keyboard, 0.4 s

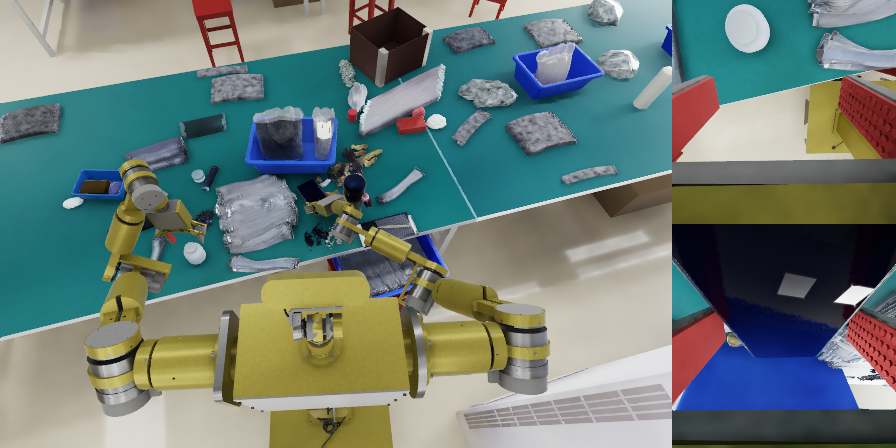R -74 1201 818, -37 70 61, -85 1 -52, 80. L -463 1015 536, 0 100 1, 100 0 4, 81. Camera 1235, 0 86 51, 100 0 0

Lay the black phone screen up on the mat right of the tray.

R> a2 r6 s1 x11 L> z2
